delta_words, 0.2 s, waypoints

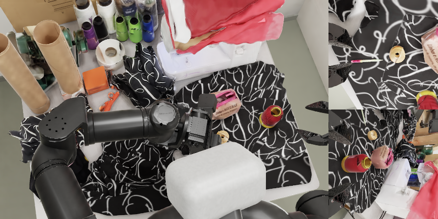R 419 1181 419, -78 47 41, 46 0 89, 78. L 158 1222 295, 32 94 -10, 93 -33 -17, 30. Camera 1305, 0 93 36, 100 0 0

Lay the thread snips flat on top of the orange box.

R tipaway 0 close 1 L left 49 up 32 away 8 tipaway 4 cw 3 tipleft 2 open 1
